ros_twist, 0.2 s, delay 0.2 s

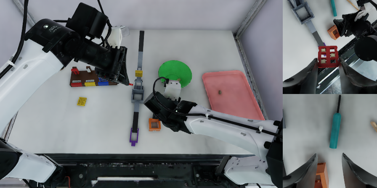R 248 -104 53, 62 -7 -78, -13 -99 -2, 37. L 281 57 260, 22 -57 -79, -45 -78 44, 35. Camera 1 4 715, 44 -2 -90, 0 -100 2

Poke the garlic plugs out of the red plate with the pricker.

right_twist: {linear: {x: -0.003, y: 0.002, z: -0.006}, angular: {x: -0.01, y: -0.01, z: -0.03}}
right_gripper: {position: 0.037}
left_twist: {linear: {x: 0.000, y: 0.000, z: 0.000}, angular: {x: 0.00, y: 0.00, z: 0.00}}
left_gripper: {position: 0.021}
